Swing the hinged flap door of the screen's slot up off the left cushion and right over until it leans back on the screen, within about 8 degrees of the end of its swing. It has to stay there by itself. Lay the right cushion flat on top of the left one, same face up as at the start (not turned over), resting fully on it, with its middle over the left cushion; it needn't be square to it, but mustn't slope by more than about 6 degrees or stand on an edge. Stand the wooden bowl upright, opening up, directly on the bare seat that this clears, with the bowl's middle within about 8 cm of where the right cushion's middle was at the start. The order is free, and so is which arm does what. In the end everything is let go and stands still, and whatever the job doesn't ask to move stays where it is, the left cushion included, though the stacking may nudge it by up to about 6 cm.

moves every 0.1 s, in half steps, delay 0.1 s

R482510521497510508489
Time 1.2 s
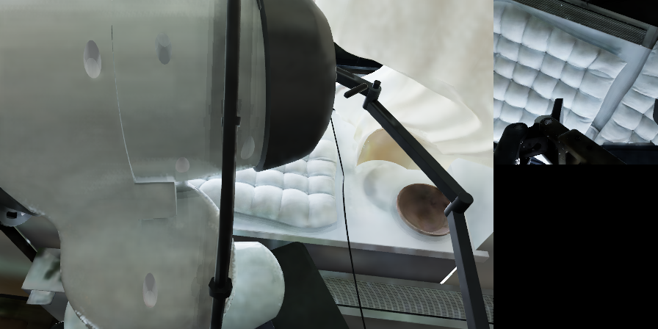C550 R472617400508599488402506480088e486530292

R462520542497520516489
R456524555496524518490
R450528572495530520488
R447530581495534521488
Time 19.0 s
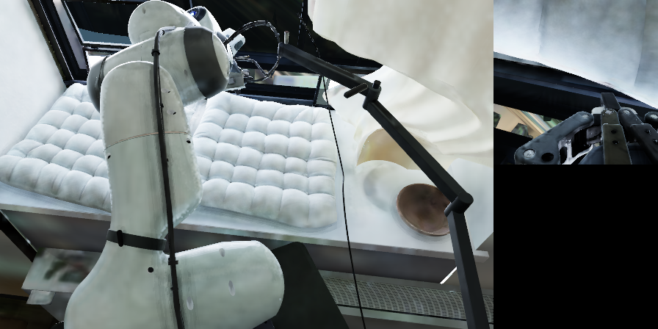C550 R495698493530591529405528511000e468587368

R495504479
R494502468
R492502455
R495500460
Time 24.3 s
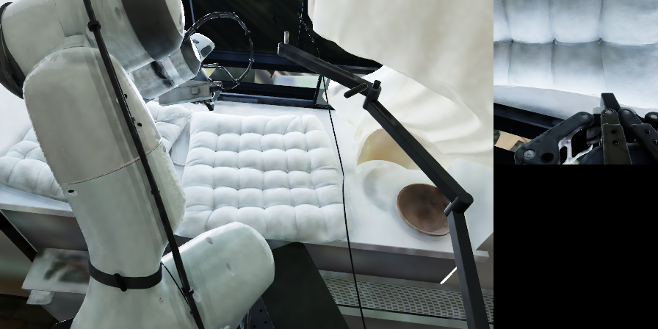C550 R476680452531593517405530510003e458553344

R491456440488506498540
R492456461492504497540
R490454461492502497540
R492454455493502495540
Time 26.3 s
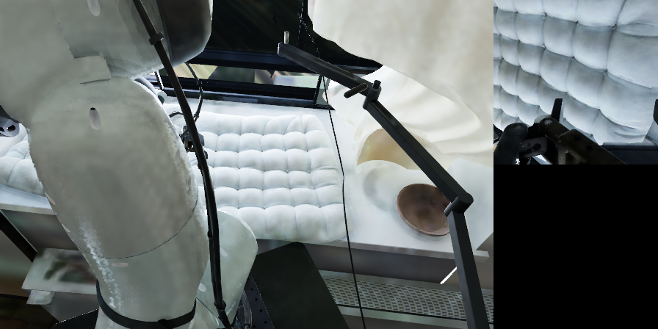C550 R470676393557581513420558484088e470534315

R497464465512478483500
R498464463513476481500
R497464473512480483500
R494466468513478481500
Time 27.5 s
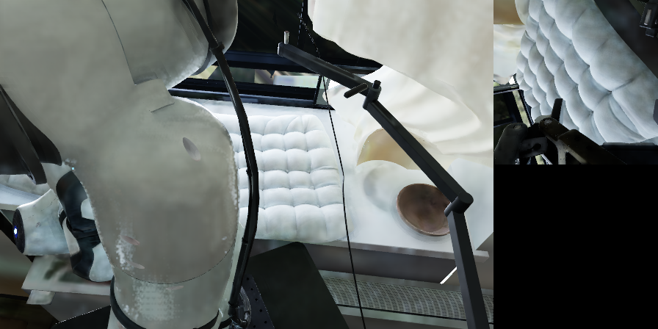C550 R473679362563558551456581462088e474531305

R484508539520478486500
R484512541520478486500
R481506542517486489500
R479506542516488491500
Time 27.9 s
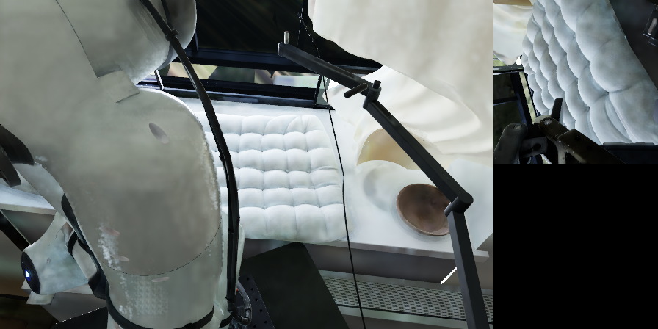C550 R474681361559552561465585462088e467532306

R478506545516488491500
R476506545516486491500
R477508541516486491500
R477510541516486491500
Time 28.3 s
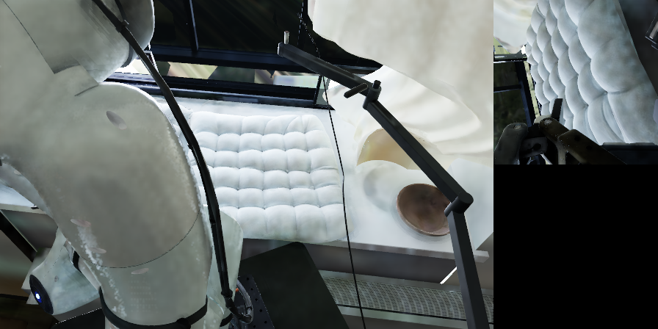C550 R475683361556548567471588462088e459535307

R476508540513488492500
R474504540513494494500
R473500541511498498500
R470496543511500499500
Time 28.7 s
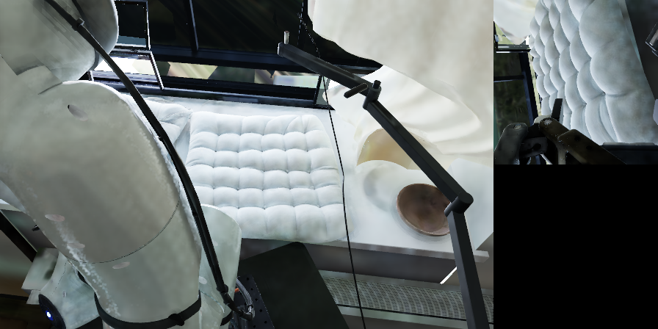C550 R476685361554545571475589462088e453537308

R467494546509500499500
R467494546509500499500
R466494543509500499500
R469496540508500501500
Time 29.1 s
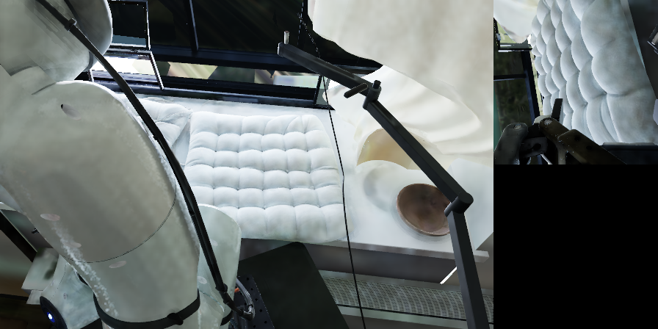C550 R475685362554543572476590464088e451537308

R474498531
R485500520
R492500510
hold
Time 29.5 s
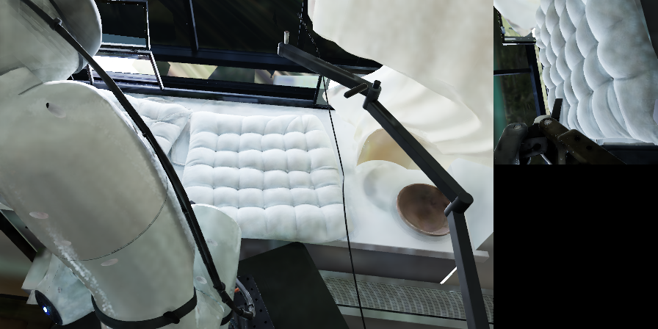C550 R471685366554541573476591466088e449538309

hold
R503498497
R503498497
R503498497
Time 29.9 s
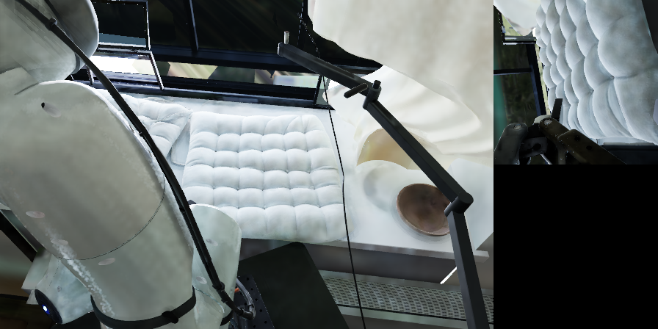C550 R471685367554541573476591466088e449539309

R501498496
R501498496
R501498496
R501498496
R501498496
R503522497
R504548499
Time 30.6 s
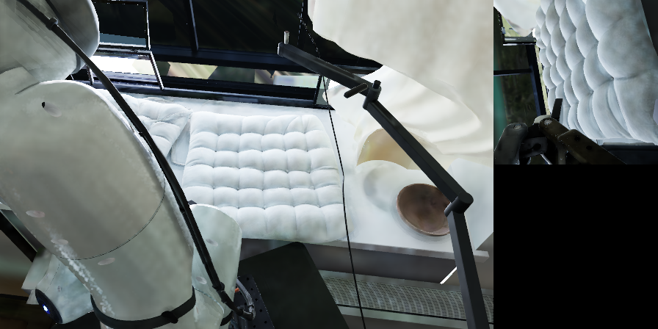C550 R472685366554541573475591467088e447540310

R504572501
R505592504
R506600513
R512600521
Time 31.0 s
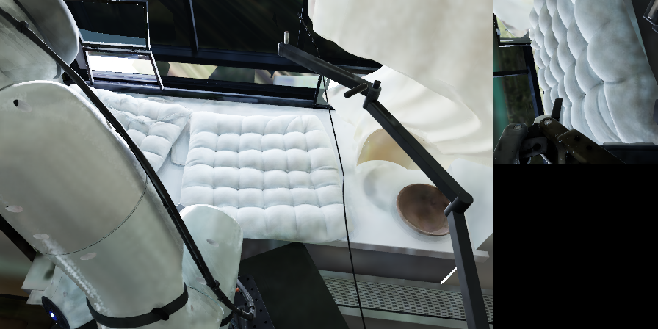C550 R473691366553541574474591467088e440545312

R519586530
R524572536
R518554527
R520544528
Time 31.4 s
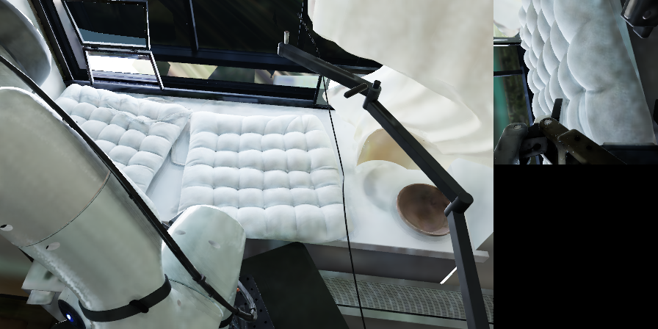C550 R475700370553541574475591468088e430553317

R518536527
R518532527
R516528522
R514528520
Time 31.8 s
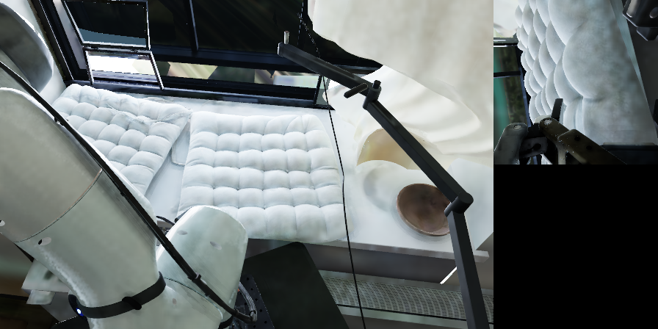C550 R477702373554541574475591468088e428557320

R513528517
R513528517
R514528520
R516528520
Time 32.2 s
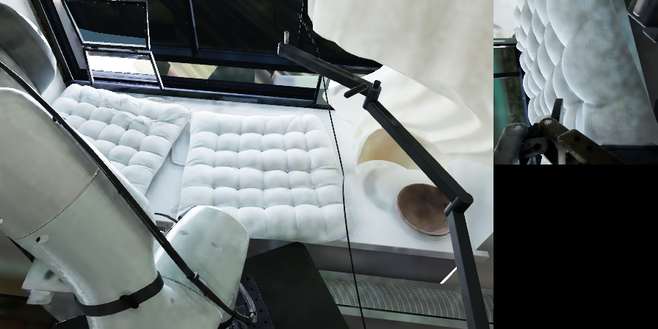C550 R479703375553541574475591468088e428558322

R513526517
R511524512
R506522508
R504520506
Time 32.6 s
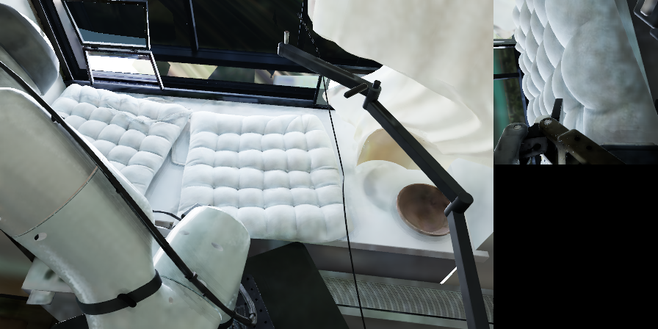C550 R480704376554541574475591467088e427560324

R504516506
R503510503
R501506503
hold
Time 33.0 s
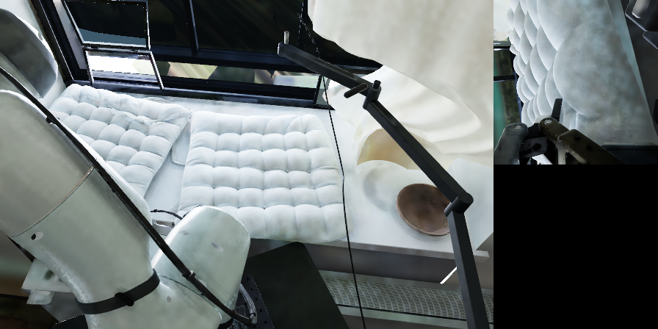C550 R481706376554542573475591466088e426561324

R497498503
R495496502
R496496501
R496496501
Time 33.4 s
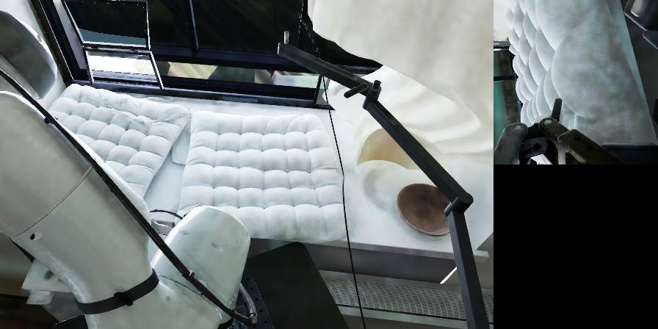C550 R481706377554542573475591466088e426562324

R496498499
hold
hold
R501494498500502500460
